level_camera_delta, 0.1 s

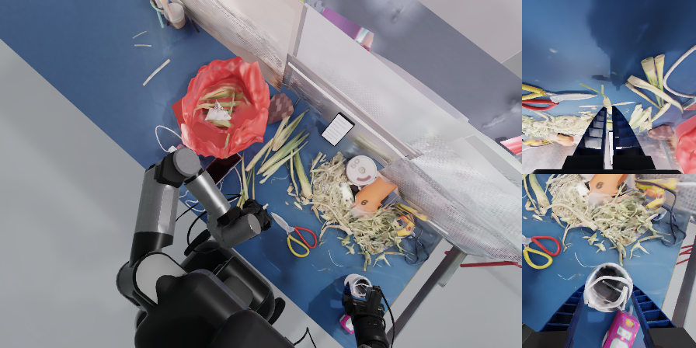R 352 1133 -245, 12 84 53, 98 0 -22, 71. L 22 1178 34, 29 92 28, -69 0 72, 8. Camera 1230, 1 99 14, 100 -1 0

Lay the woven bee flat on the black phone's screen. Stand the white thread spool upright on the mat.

R501500499500500500491 L486499516497489500498
